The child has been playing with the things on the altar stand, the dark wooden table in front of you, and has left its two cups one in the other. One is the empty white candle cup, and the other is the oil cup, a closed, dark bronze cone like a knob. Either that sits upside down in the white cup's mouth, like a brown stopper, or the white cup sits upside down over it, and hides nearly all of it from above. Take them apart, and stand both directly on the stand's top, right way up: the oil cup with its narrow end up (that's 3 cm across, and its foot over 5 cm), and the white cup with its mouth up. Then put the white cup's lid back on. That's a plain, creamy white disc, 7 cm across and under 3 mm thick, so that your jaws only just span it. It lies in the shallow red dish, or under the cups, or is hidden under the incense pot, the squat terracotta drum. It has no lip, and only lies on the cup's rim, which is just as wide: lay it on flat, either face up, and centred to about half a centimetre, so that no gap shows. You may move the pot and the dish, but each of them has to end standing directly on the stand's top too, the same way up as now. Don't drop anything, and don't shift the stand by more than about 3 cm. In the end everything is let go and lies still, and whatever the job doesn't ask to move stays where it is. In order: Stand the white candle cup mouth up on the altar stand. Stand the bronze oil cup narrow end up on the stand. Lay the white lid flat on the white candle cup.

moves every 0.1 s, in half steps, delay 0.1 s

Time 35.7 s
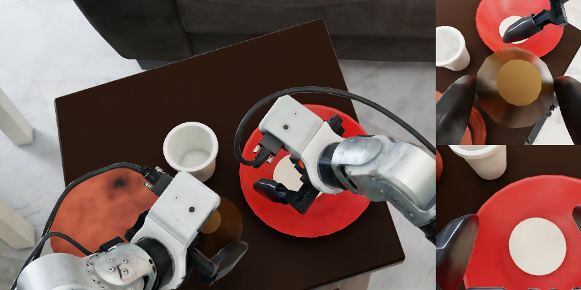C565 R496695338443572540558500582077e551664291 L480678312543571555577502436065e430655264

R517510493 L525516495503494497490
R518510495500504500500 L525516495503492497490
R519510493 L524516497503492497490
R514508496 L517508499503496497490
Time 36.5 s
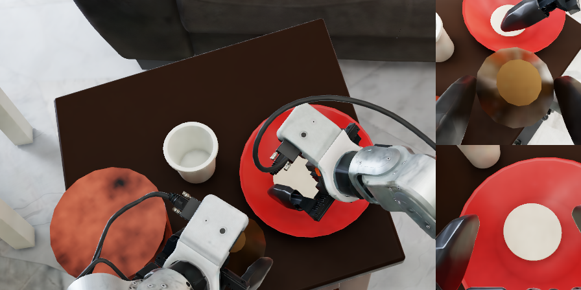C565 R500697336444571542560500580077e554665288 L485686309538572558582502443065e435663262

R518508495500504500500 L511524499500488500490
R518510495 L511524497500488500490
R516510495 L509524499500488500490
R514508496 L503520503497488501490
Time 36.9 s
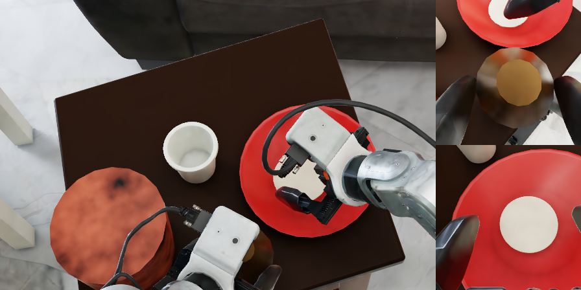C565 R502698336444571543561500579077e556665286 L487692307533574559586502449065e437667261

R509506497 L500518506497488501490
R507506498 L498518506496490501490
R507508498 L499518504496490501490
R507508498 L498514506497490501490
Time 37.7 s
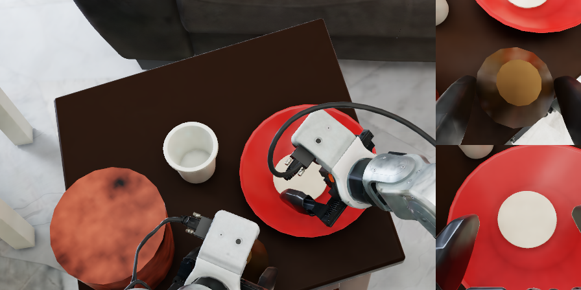C565 R503699336444571543561500579077e557665285 L485699308524578558591503459065e440670259

L505506504
L506504502
L505504504
L508504502
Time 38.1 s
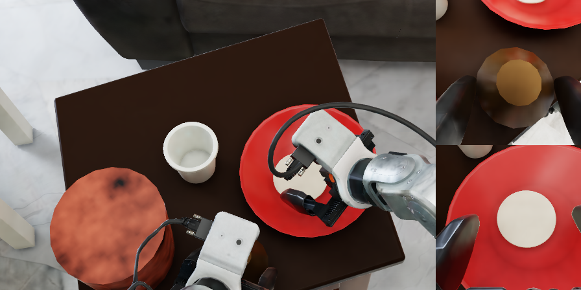C565 R503699336445571543561500579077e557665285 L485701308522578558592503460065e441670259

L505504504
L506504502
L508504502
L505504504
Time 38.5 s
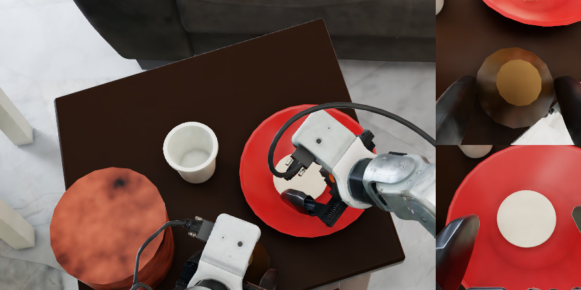C565 R504699336445571543561500579077e557665285 L485703308523578558592503460065e441671258

L505504504
L506504502
L504504501
L503502503
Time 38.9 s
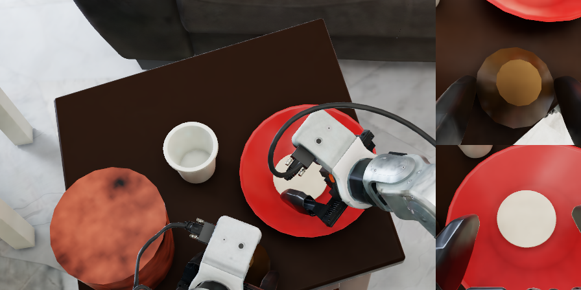C565 R504699336445571543561500579077e557665285 L485704308523578558592503460065e441671258

hold
hold
hold
hold
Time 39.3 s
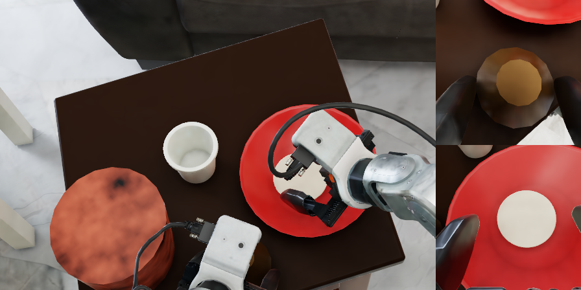C565 R503699336445571543561500579077e557665285 L486704309524578559592502460065e441671258

R504510501500490500500 L503500499500500500514
R508522500500478500500 L503500499500500500513
R509530499501474498500 L503500499500500500511
R505532497501470498500
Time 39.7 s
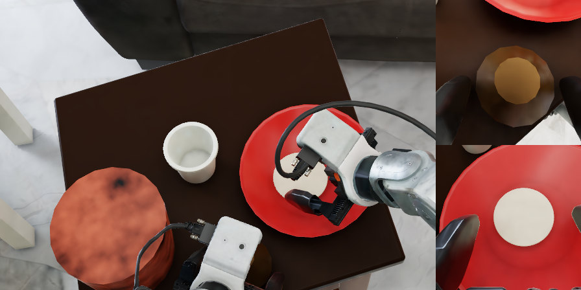C565 R505701336442571540556500583077e558663286 L486705308523578558592502460076e441671258

R504530499501466498500
R508528500501470498500
R506522500501482498500 L500486500
R503516499501492498500 L498476499
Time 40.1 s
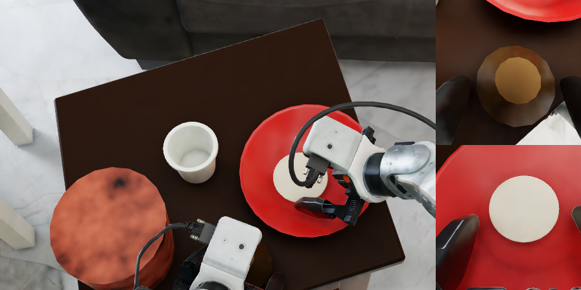C565 R506705336436571529541500591077e559661287 L486705309523578559592503460077e441671258

R499510502 L499468497
R497508501 L501468498
R497506501 L501470498
R497504501 L498472499
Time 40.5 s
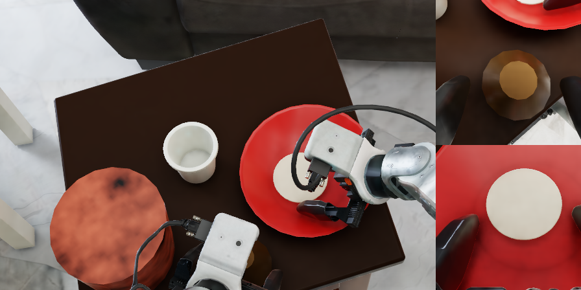C565 R506707336436571528540499592077e559662287 L485700308523578559592503461077e441671258

R496504501 L498474499
R497504501 L498476499
R497504501 L498480499
R497504501 L498482499
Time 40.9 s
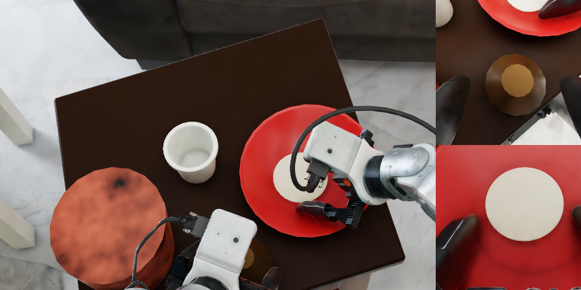C565 R506708336436571528540499592077e559662287 L485697308523578559592502461077e440670260

R496504501 L498482499
R497502501 L497484501
R500504500 L498484499
R498504499 L497486501
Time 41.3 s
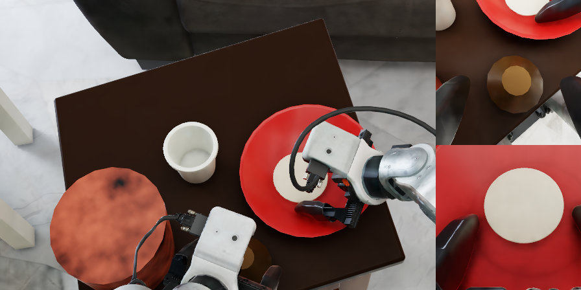C565 R505709336435571529540499592077e558662287 L485694308523578559592502461077e440669261

R496504501 L497490501
R493504502 L497494501
R493504502 L497496501
R493504502 L499496502
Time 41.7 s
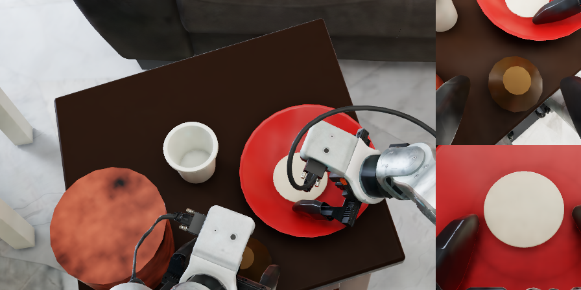C565 R505709336435570529539499592077e558663287 L485693308523578559592502461077e440669261

R493504502 L499496502
R491504501
R493504502
R493504502
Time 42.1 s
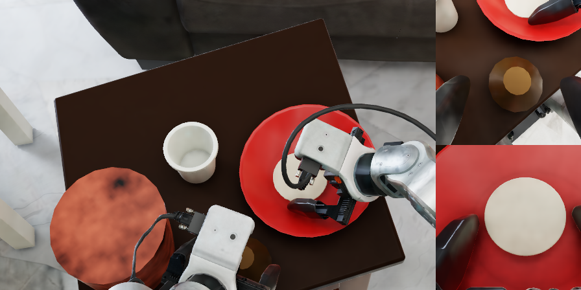C565 R503708337435570528539499592077e556663288 L485693308523577559592502460077e440668261

R495506503
R497506501
R501504498
R501504496
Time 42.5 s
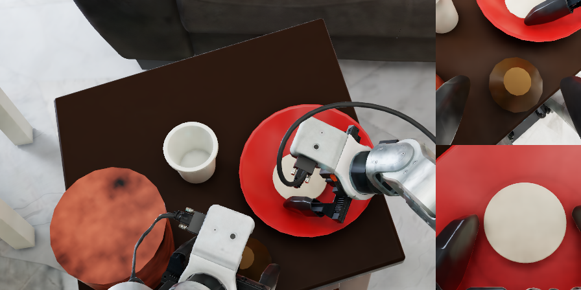C565 R502709338435570529539499592077e555663289 L485693308523577559592502460077e440668261

R501504496
R501504498
R501504498
R503504499
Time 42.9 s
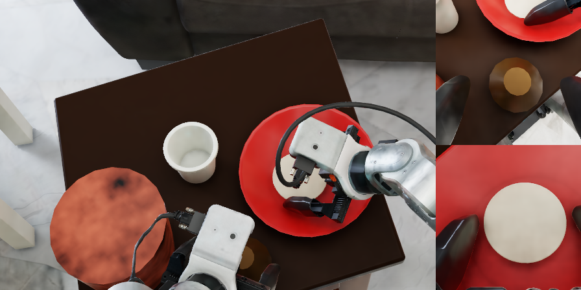C565 R502709338435570529539499592077e555663289 L485693308523577559592502460077e440668261

R503504499
R503504499
R503504499
R503504499
R503504499498500499460
R503504499498500499460
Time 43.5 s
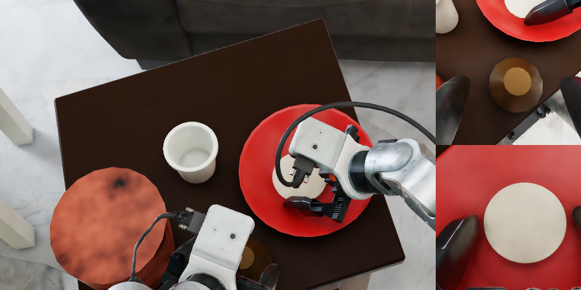C565 R502709338435570528539499592072e555663289 L485693308523577559592502460077e440668261

R503504499498502499460
R503504499498502499460
R503504497498500499460
R501504498
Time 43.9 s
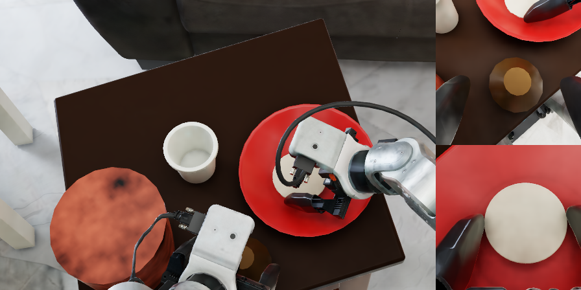C565 R501709338435570528538499592068e555663289 L485693308523577559592502460077e440668261

R501504498
R503504499
R503504499
R501502498
R501480498 L501464498509510497500
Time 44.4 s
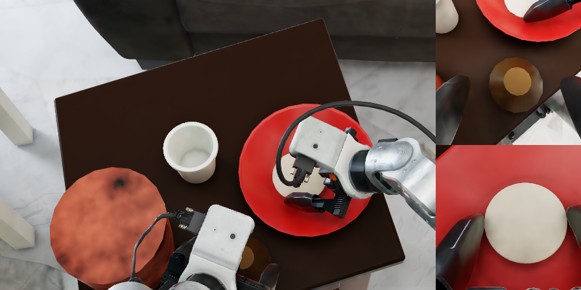C565 R501709338434570528538499592068e555663290 L485693308523577559592502460077e439668261

R501460496 L503430497517520493500
R480436504 L480414496518526489500
R454416519505502506490 L459418496514524490500
R451424523508502509490 L454444498508514494500
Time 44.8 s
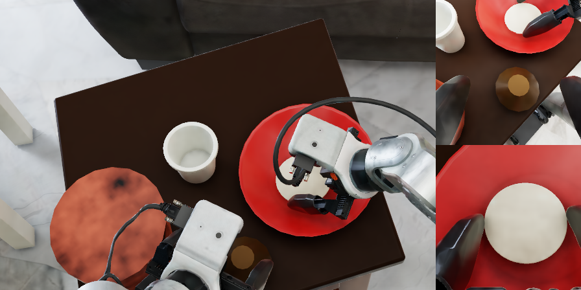C565 R501705336438574525539501592068e556661291 L482682308532571562587503451077e434663261

R462444515506502508490 L469462499504510495500
R468454515506502508490 L475478499501504496500e473468479
R465452518506500508490 L469482499e472466477
R467452517506500506490 L470482501501500498500
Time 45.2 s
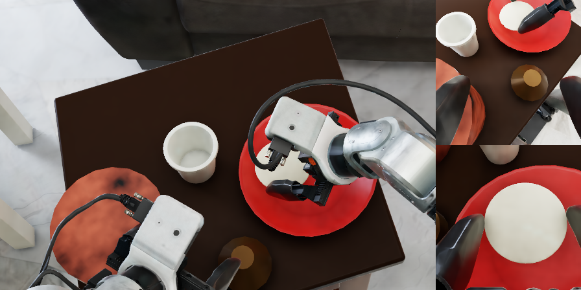C565 R496699338437574526540501592068e553660294 L476676307537570562584503446077e428657258

R472458516506500506490 L480486502
R472462514506502506490 L474490502
R466460515508502509490 L470492501498498499500
R464460516508502509490 L466490502e484474476
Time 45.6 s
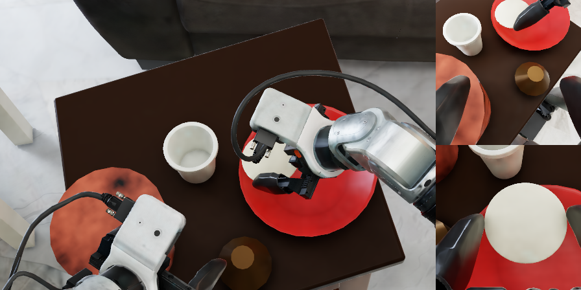C565 R492695339438574526540501592068e550659297 L472674306539569561583502444077e425653254

R466460517508500507490 L466490502e484472478
R468462515506500506490 L470490503498496499500
R472466514506502506490 L476492503
R476470511506500506490 L475492505
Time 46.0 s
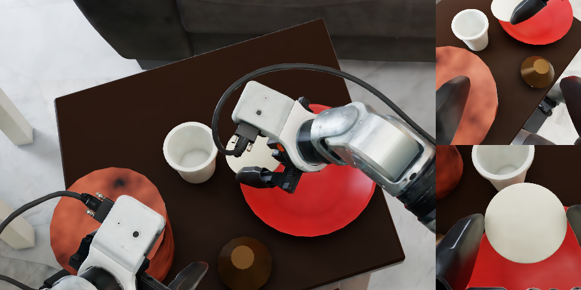C565 R488692340438573527540500592068e546658299 L468672305539570560583502444077e422649251

R475472513506500506490 L475494505
R475472513506500506490 L475494505498496499500
R476476511506500506490 L476496503
R477478512506502506490 L476496503
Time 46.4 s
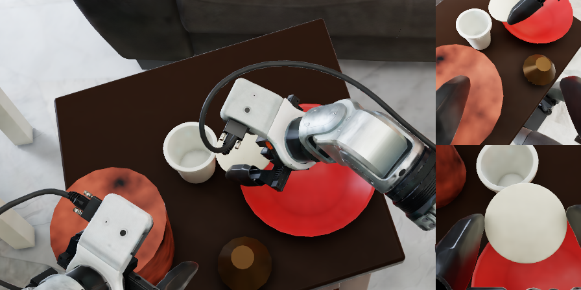C565 R485691340438573527541501591068e544658300 L465671305540570559582501443077e422648249

R476478511506500506490 L478496504e493482487
R477478512506500506490 L480496504499496502500e495482490
R479478512506500506490 L482496505
R480478511507500504490 L486498504
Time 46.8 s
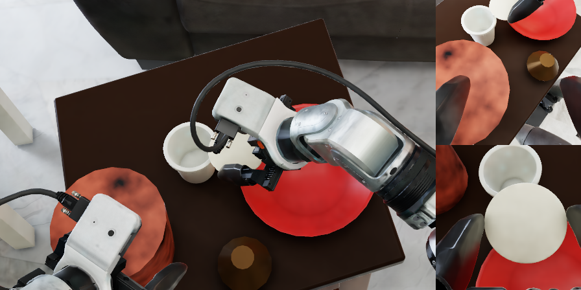C565 R483691340438573527542501591068e542658300 L463670304539571558582501443077e421645247

R480478511507500504490 L482496505
R480478511507500504490 L482496505498494499500
R480480511507498504490 L479494506498494499500
R480480511509498505490 L480496504
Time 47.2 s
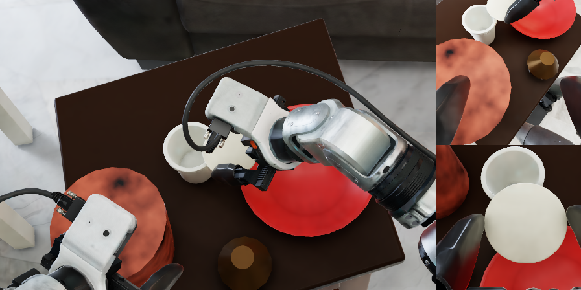C565 R481691340438573528542502591068e540658301 L462670304539571558582501443077e421645247

R480480511509498505490 L482496505
R478478510509498505490 L480496504
R478478510507500504490 L480496504
R481478509507500504490 L480496504499494502500
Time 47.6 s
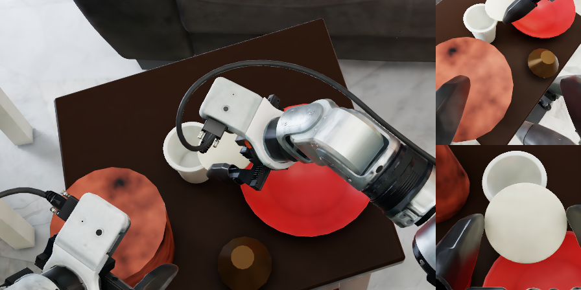C565 R479691340438573528542501591068e539658301 L461669304540572557582500443077e420644246

R485480508507500504490 L484496505
R488478511506498506490 L486498504
R486478510506498506490 L490498505
R486478510508498507490 L490498505
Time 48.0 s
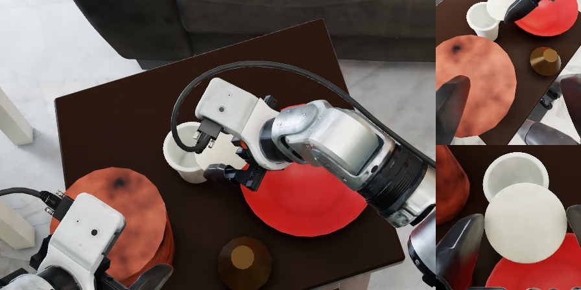C565 R479691340439574528543501590068e538658301 L459669304539572558582501443077e420643245

R487478508509498505490 L490500505
R490480505507498504490 L492500504
R494486505 L495500503
R497492503
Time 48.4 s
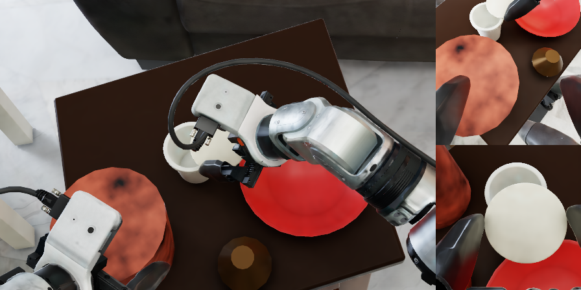C565 R477689341437572530542499591068e537658301 L459668304538572558583501445077e420643245

R497496503
R499496502
hold
hold
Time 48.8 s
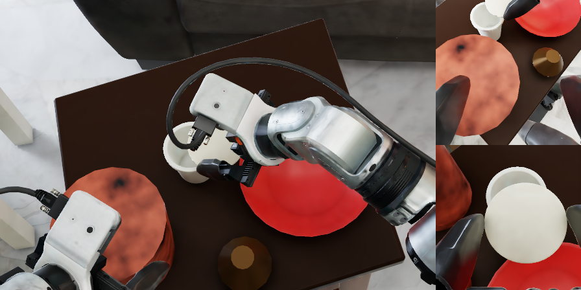C565 R477688341437571530542499591068e537658301 L459669304538572558583501445077e420643245

hold
hold
R484508505
R470514509
R465518510
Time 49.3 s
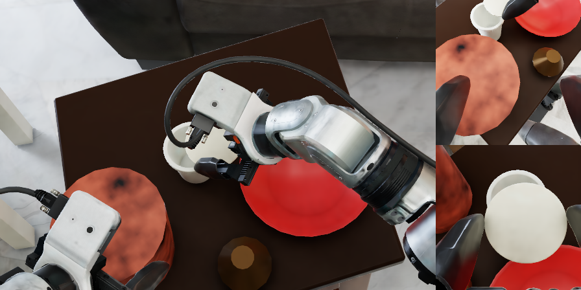C565 R475688342436570530542499591068e536657302 L458669304538572558583501445077e420643245

R473524506
R480520504
R484518503
R485514502
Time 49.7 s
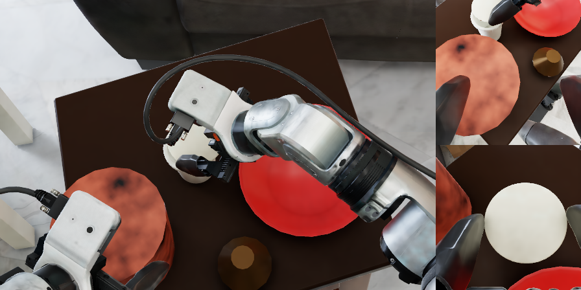C565 R470690344436570531543500590068e531657302 L458669304538572558583501445077e420643245

R487512500
R494514498
R497518497
R497520495
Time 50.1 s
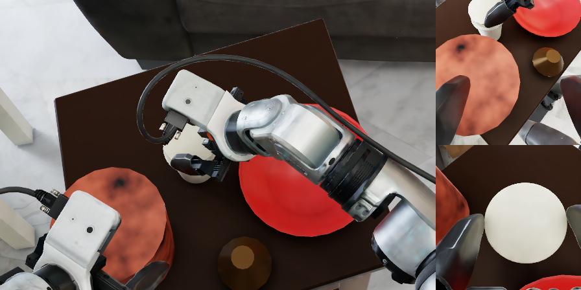C565 R469691345436570531543499590068e529657302 L458669304538572558583501445077e420643245

R500522494
R500518494
R498514493
R499512491
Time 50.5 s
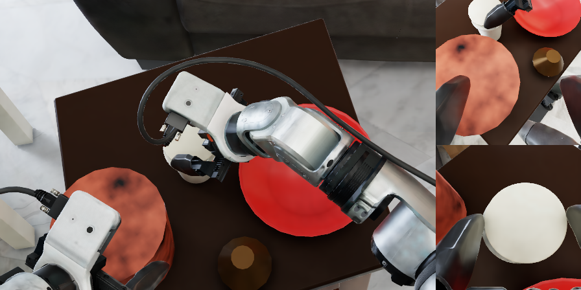C565 R469693345436570532543498590068e529657302 L458669304538572558583501445077e420643245

R499510491
R499510491
R499510491
R498508493
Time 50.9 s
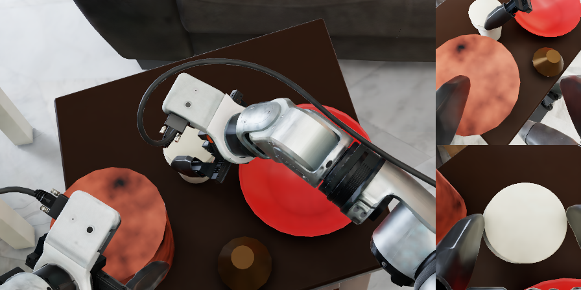C565 R469693345437571531543499590068e529657302 L458669304538572558583501445077e420643245

R499504496
hold
hold
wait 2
R500500500497500501514
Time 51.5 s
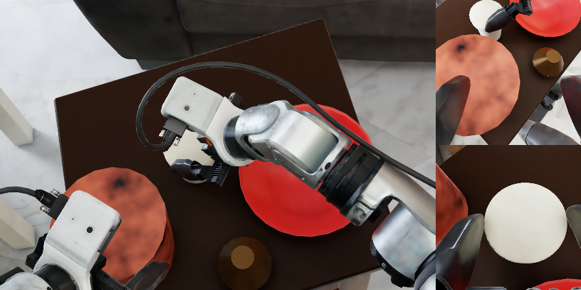C565 R468694344437571531542499591068e529657302 L458669304538572558583501445077e420643245

R500502500497500501511
R502502501500500500509
hold
hold
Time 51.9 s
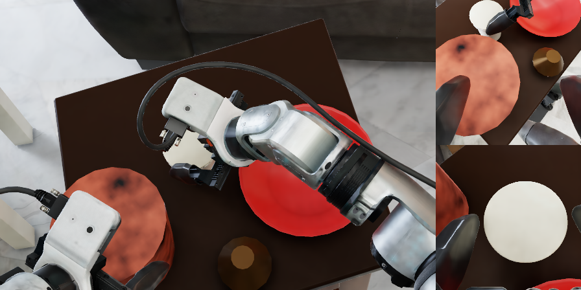C565 R468694344436571530542499591077e529657302 L458669304538572558583501445077e420643245

hold
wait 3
R508470496
R514442494
R528442490
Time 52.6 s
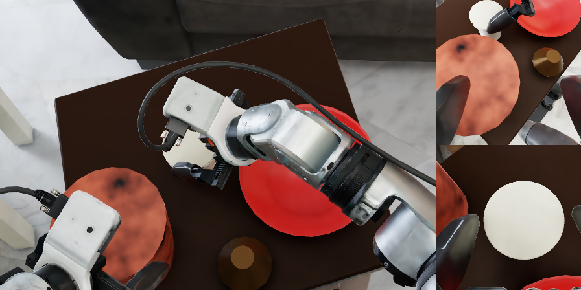C565 R470692344437572530541498591077e530657302 L458669304538572558583501445077e420643245

R530454491
R530470491
R526480491
R521484494
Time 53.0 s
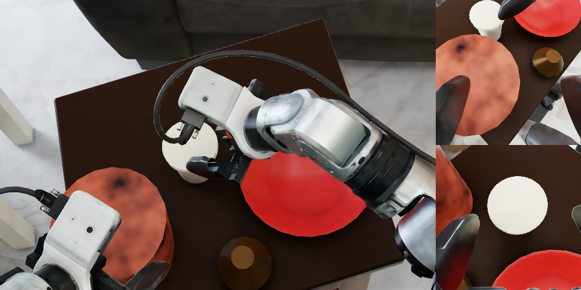C565 R475686342437572531541497591077e535656303 L458669304538572558583501445077e420643245

R516486495
R514488496
R514488496
R515488498
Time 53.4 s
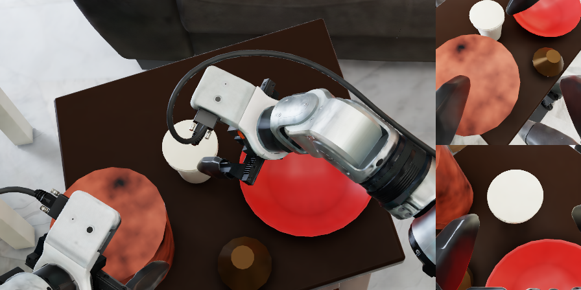C565 R478684341437572531541497591077e538656302 L458669304538572558583501445077e420643245

R515488498
R511490499
R506492500
R502494501
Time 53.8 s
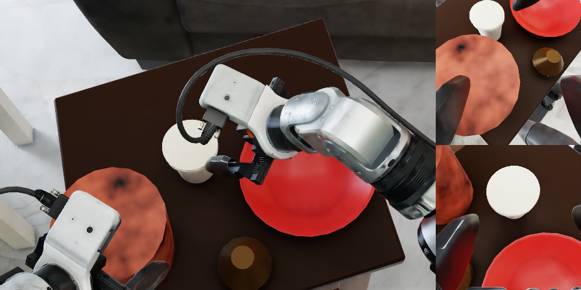C565 R480683341437572530541497591077e540656302 L458669304538572558583501445077e420643245

R502496501
hold
R501496503
hold
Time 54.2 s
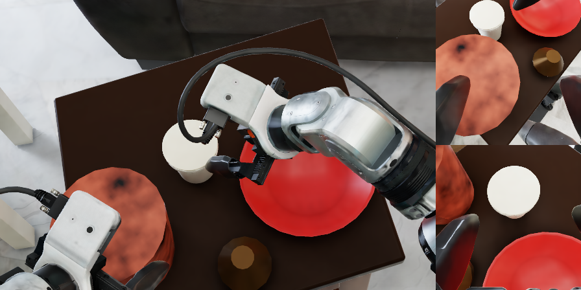C565 R481683341437571530541498591077e540656302 L458669304538572558583501445077e420643245

hold
hold
hold
hold
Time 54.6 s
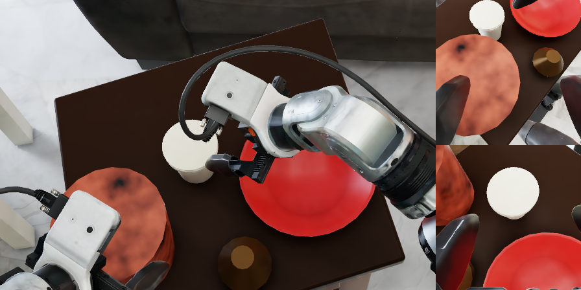C565 R481682341437571530542498591077e540656302 L458669304538572558583501445077e420643245

hold
hold
hold
hold
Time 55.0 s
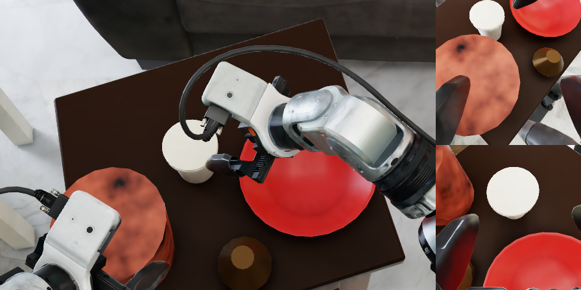C565 R481682341437571530542499591077e540656302 L458669304538572558583501445077e420643245

hold
hold
hold
hold
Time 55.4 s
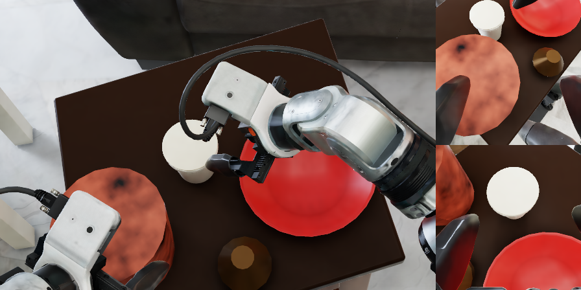C565 R481682341437571530542499591077e540656302 L458669304538572558583501445077e420643245

hold
hold
hold
hold
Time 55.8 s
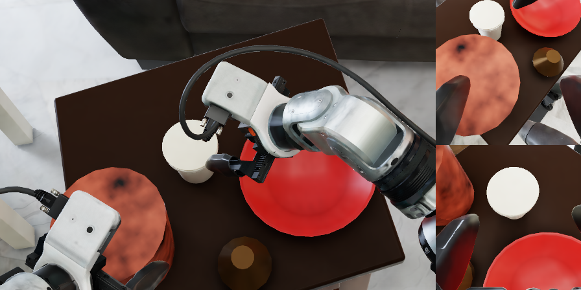C565 R481682341437571530542499591077e540656302 L458669304538572558583501445077e420643245

done
